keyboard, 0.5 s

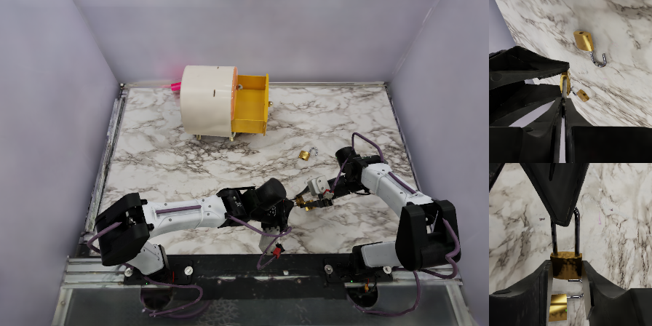R 181 856 347, -88 45 -17, -31 -26 92, 31. L 138 831 318, 71 70 8, -71 70 6, 4. Camera 962, 0 87 49, 100 0 0

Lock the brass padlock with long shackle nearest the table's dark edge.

R> x31 L> d4 f4 w2 x4
